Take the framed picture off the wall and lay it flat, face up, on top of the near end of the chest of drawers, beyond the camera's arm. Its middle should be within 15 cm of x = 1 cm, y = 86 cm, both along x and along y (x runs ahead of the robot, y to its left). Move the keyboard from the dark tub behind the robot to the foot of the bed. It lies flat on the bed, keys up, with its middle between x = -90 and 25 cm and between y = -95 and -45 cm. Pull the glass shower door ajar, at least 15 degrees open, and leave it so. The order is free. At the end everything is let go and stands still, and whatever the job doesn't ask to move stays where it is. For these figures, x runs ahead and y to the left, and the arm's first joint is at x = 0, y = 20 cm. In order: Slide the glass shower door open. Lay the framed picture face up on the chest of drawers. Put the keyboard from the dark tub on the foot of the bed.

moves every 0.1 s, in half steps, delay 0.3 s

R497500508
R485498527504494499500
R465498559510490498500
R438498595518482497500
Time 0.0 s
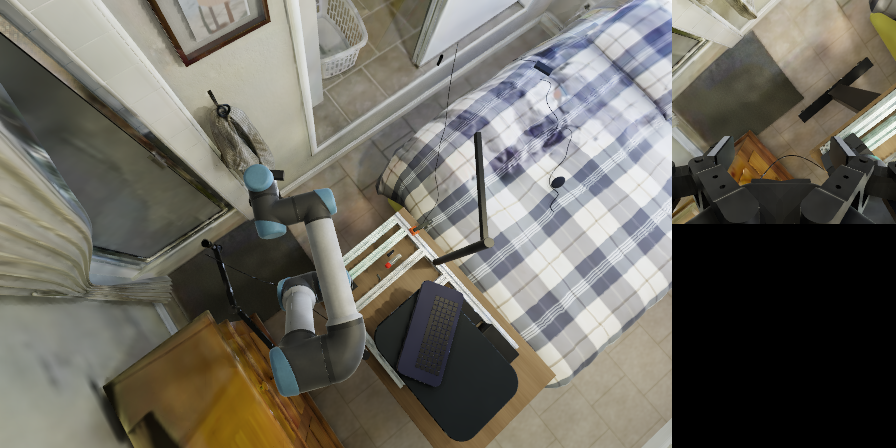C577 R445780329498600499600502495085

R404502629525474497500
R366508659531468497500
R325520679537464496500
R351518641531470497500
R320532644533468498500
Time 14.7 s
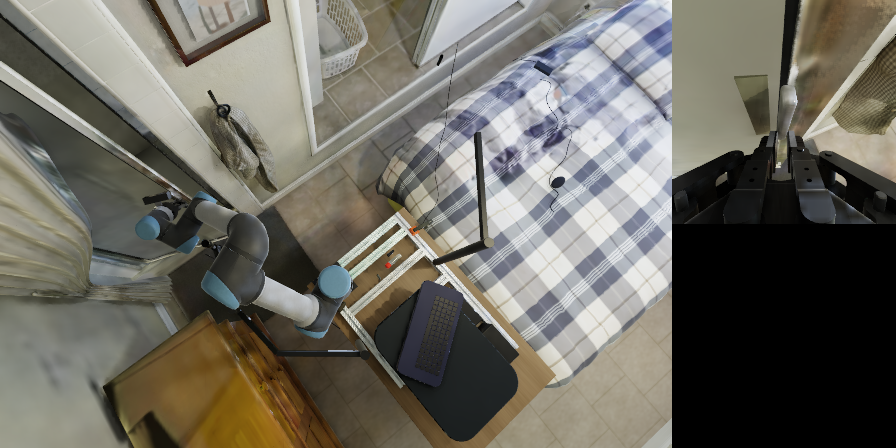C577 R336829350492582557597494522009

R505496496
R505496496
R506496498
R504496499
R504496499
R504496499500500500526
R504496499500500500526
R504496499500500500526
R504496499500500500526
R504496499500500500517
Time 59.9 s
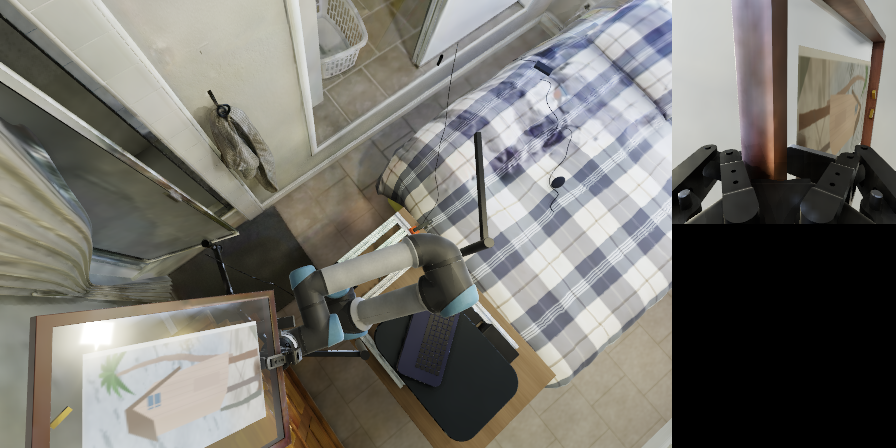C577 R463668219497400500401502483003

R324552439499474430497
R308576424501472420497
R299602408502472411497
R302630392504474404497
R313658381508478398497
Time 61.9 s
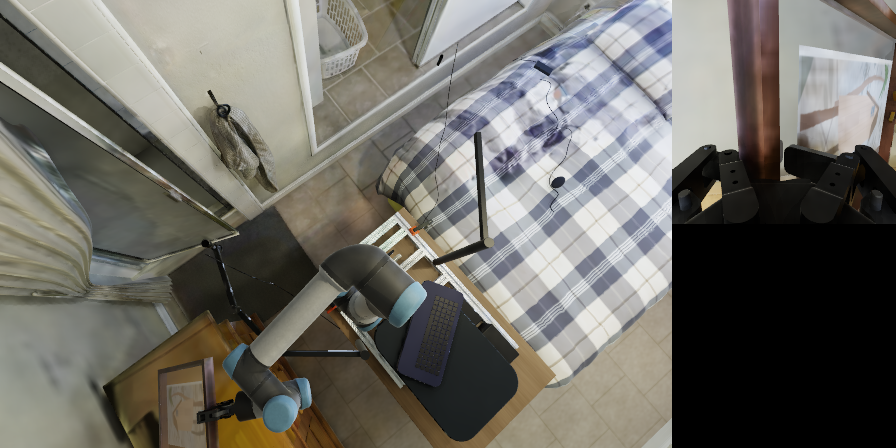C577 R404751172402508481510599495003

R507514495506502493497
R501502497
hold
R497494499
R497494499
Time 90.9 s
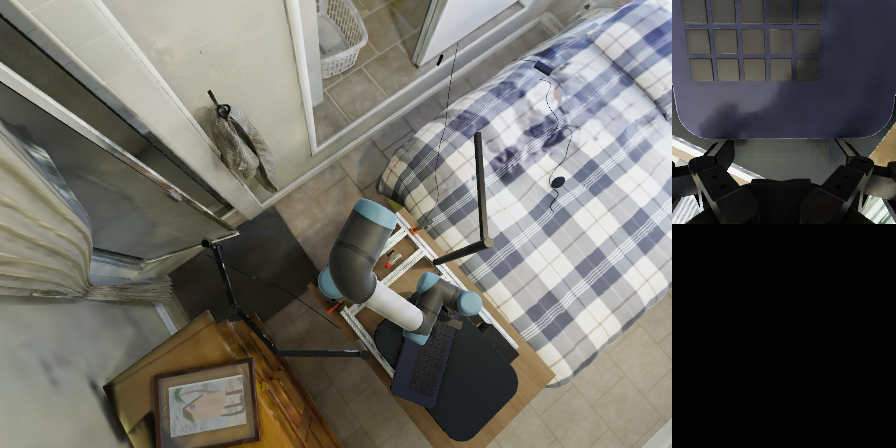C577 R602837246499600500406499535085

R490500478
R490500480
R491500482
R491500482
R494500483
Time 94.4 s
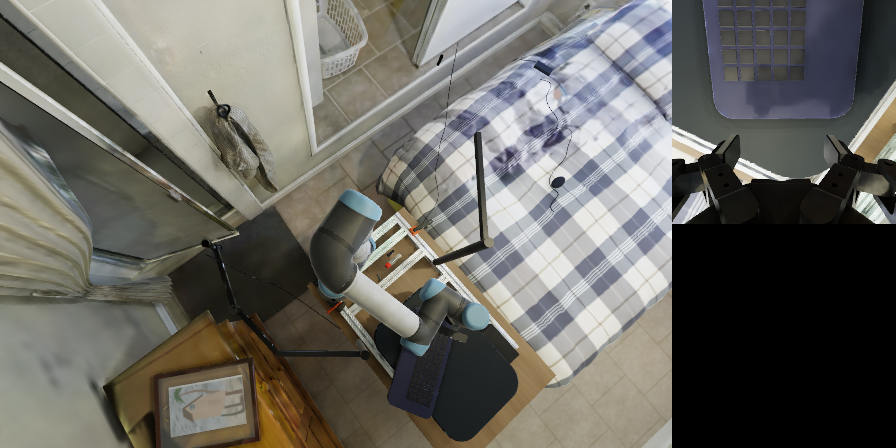C577 R598812235499600500407499536066

R500486496
R501492497
R501496497
R502498499
hold
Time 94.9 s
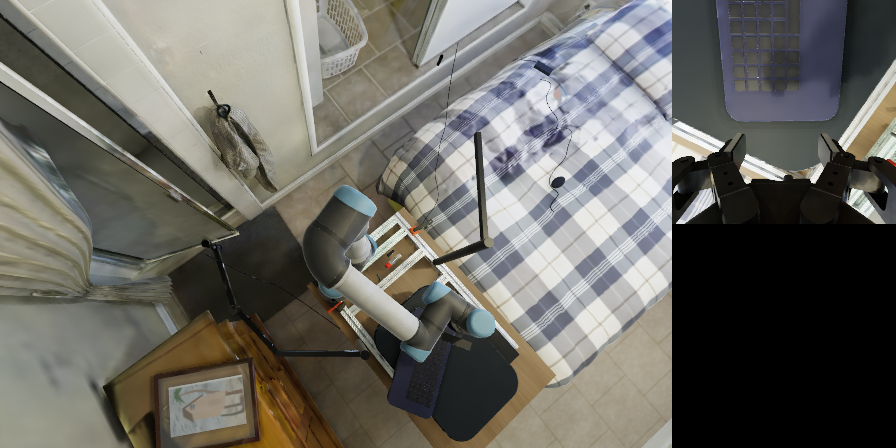C577 R597807234499600500407499536065

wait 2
R502502493503504501500
R499506470510516505500
R497512437521532511500
R489518395537554518500
R480522353550576524500
R464526312565598529500
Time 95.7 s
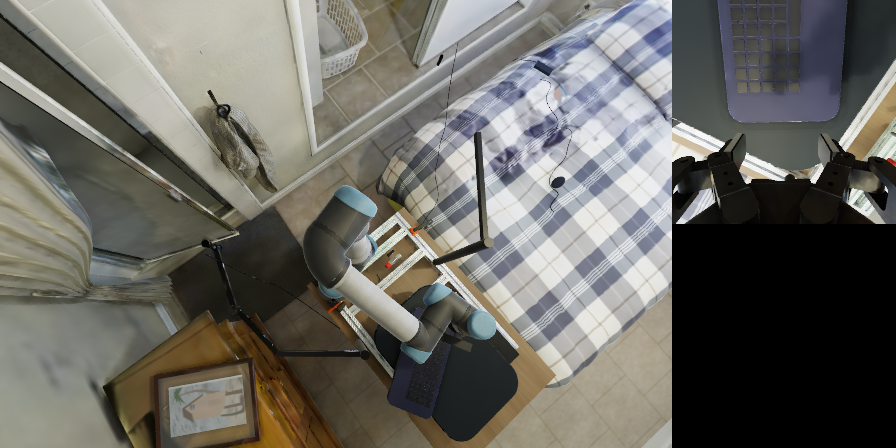C577 R597807230498600503409496541065

R443526280574616531500
R420526254586630533500
R429520304568602525500
R408518295571608524500
R386518289577612522500
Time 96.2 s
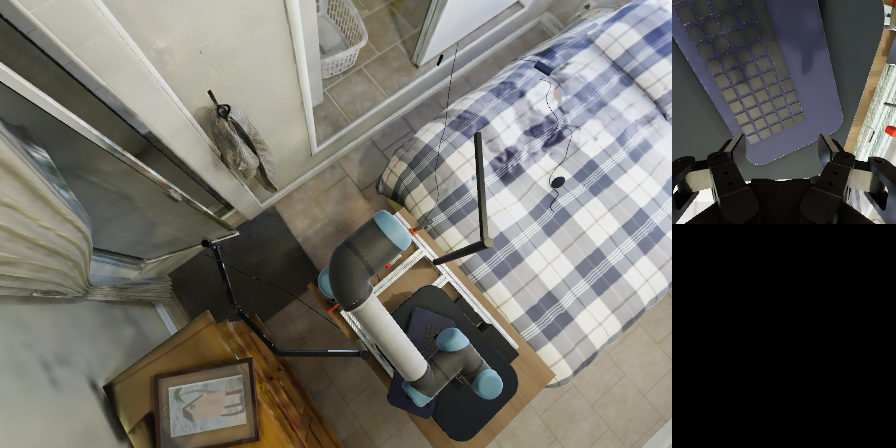C577 R593810206493594534436470571065

R360518271583622521500
R383514318569598516500
R366514320570598514500
R359514329569592512500
R351514337568590510500
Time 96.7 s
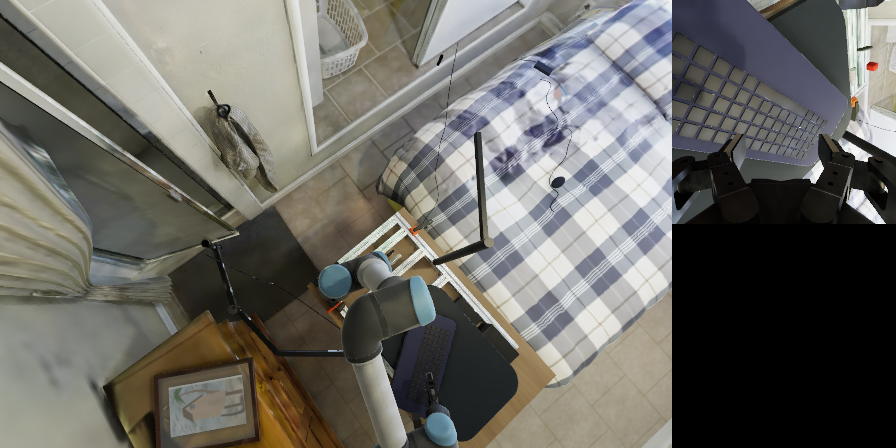C577 R577812173514574566488435575065

R358514355561580509500
R385512390549562505500
R421510428533540502500
R452508459520524501500
R475508480511512500500
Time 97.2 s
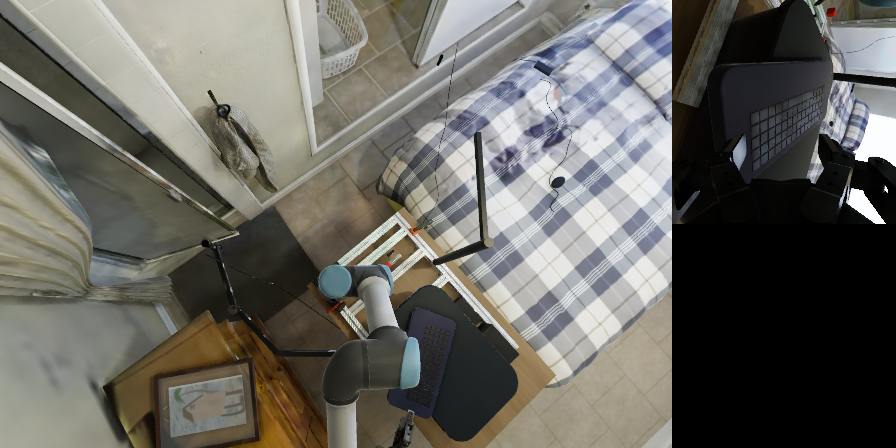C577 R557814149543551574521414547065

R487506490506506500500
R494506496
R497504499
R500504500
hold
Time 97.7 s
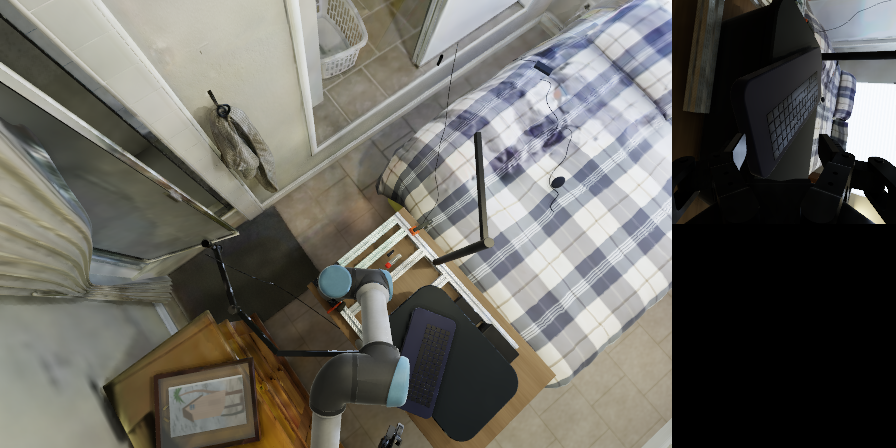C577 R551814144550546573525411538065

hold
hold
hold
hold
hold
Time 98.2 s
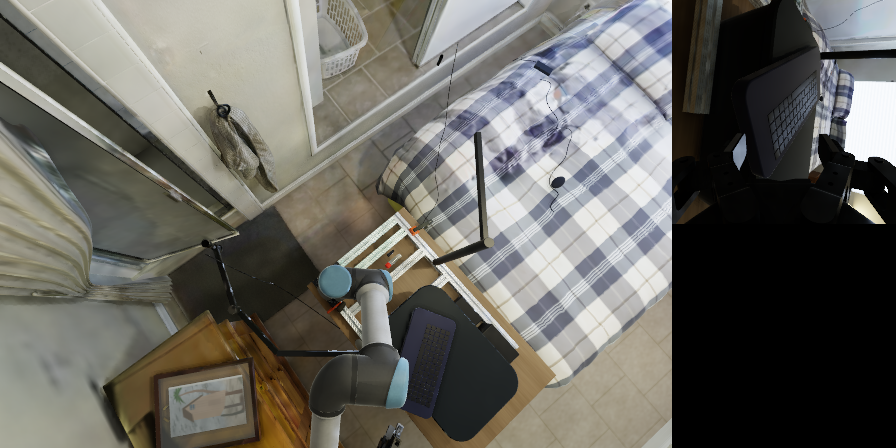C577 R551815144551544574525410537065

R501512502504500499500
R501522502507500495500
R501534504512500493500
R501542504515500490500
R499544503517500489500
R499546503517500489500
R499538503515500490500
R500540504515500490500
R502540506517500489500
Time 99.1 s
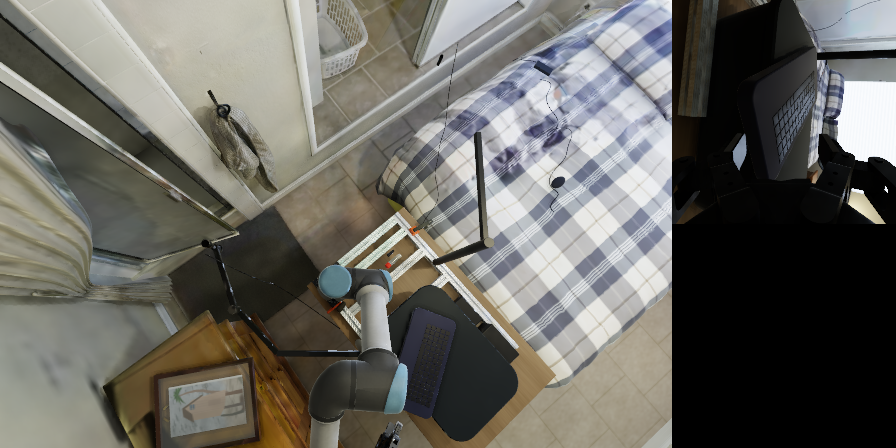C577 R551821145552536577521407530065

R503542507517500489500
R504544509518500486500
R504544511518500486500
R504542511518500486500
R508536516517500487500
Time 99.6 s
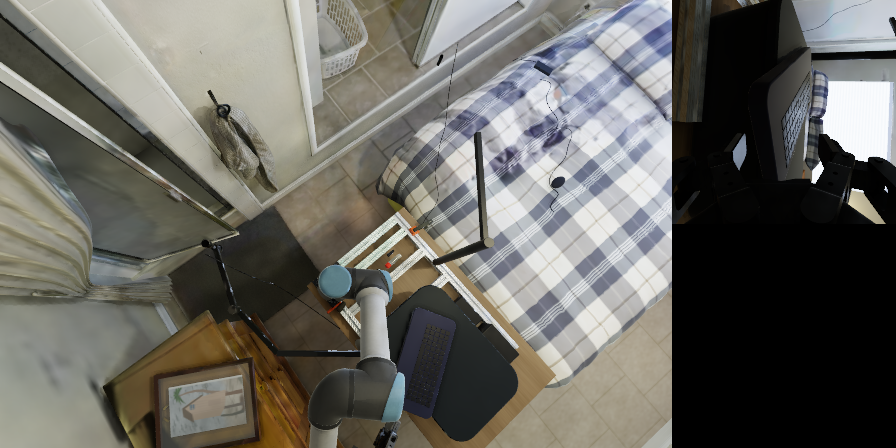C577 R551826146554528580516404522065

R515530522517500489500
R519526527517502489500
R520522531517500489500
R521520533517500489500
R521518533515500490500
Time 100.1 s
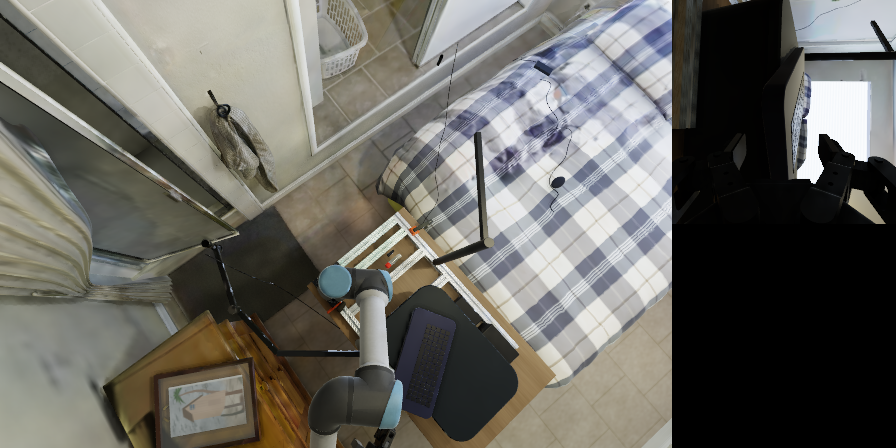C577 R553832148555517582510401514065

R520516529513500491500
R519512527510500494490
R518508525509500495490
R516504526507500495490
R516502524505500496490
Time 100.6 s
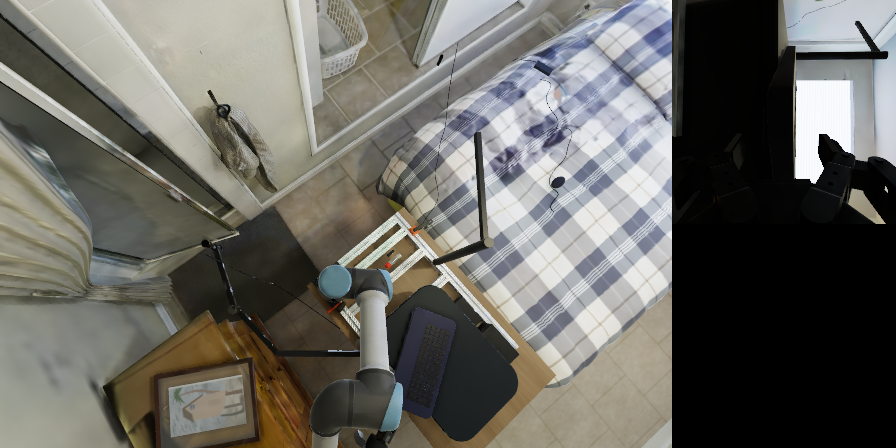C577 R556835152556508582505400506065

R515502522
R514502520
R514500518504500499500
R511500517
R510498515
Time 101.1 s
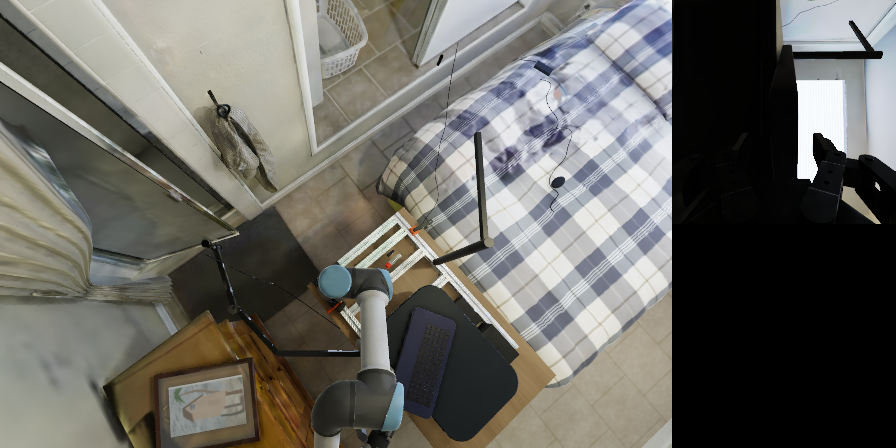C577 R558835155557504582503400503055

R509496513
R509496512501500497500
R509496512
R508496510
R508496510
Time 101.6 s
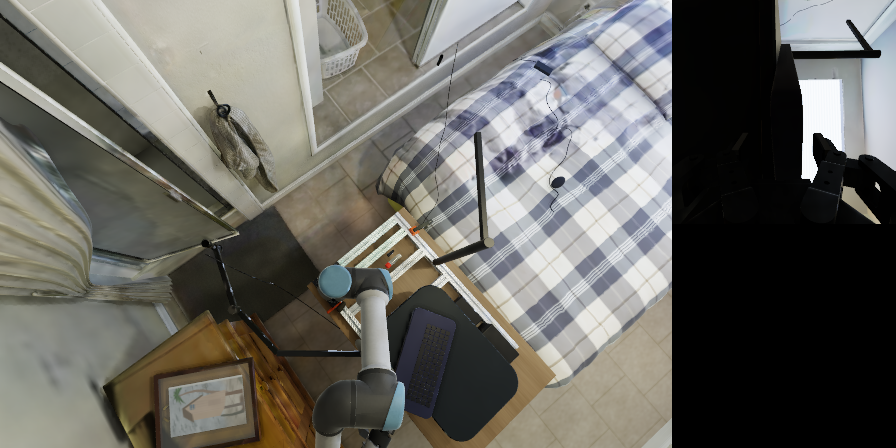C577 R559836158557502582502400501055

R507496508
R505496509
R505496509
R505496509501500497500
R505494509
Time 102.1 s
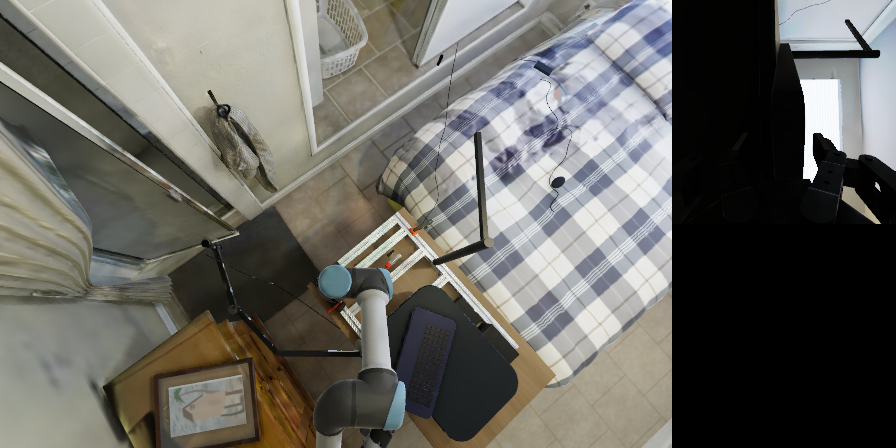C577 R560836159557501582502400501055

R507494508
R507496508
R507496508
R505496509
R505496507
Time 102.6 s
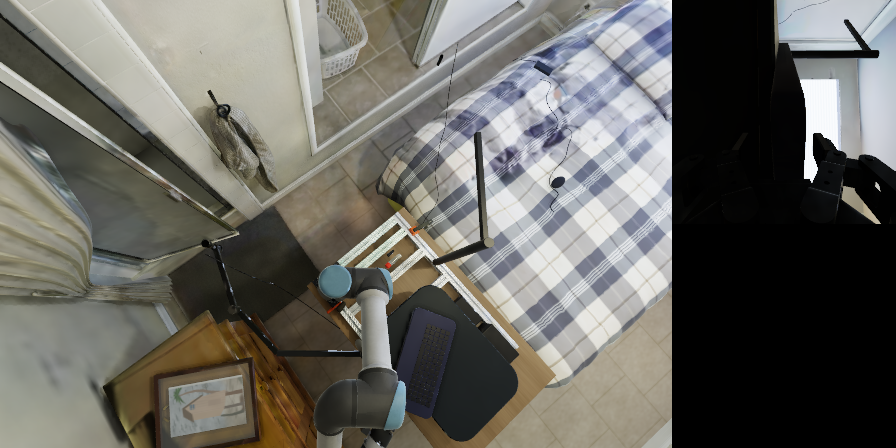C577 R561836160557501582501400500055

R504496505
R503496503
R503496501
R501496502
hold
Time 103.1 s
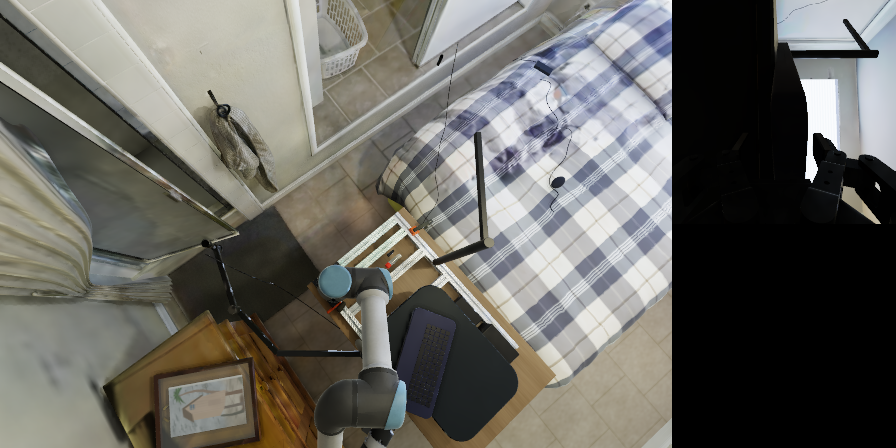C577 R561836161557500582500400500055

hold
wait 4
R500500500500498500460
R500500500500498500460
R500500500500500500460
hold
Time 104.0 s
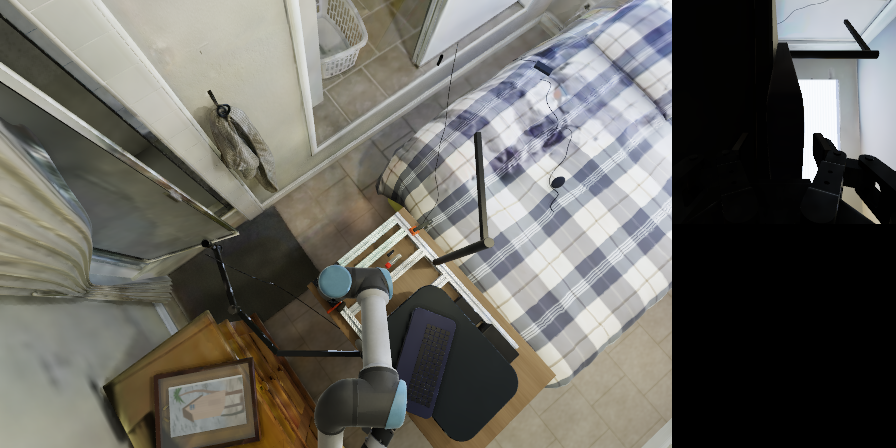C577 R561835161557501582500400500055

R499500498502500499460
R499500498502500499471
R499498496500500500477
R499500496500500500477
R499500498501500502477
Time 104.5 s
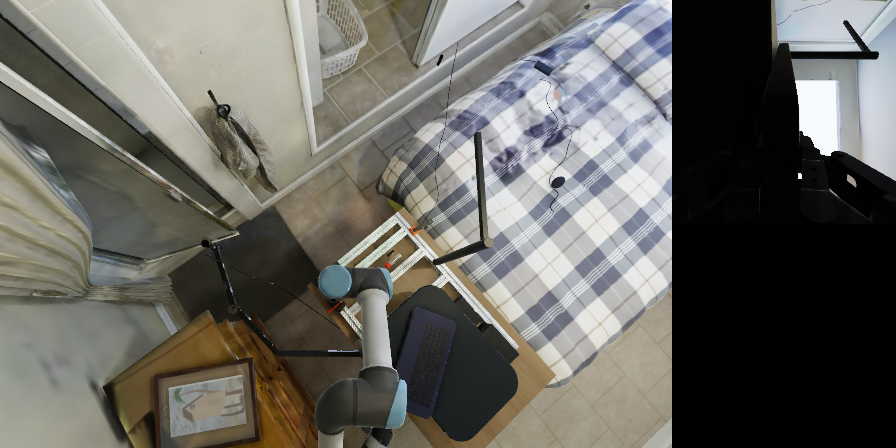C577 R561835161556500583500400500023

hold
hold
hold
hold
hold
hold
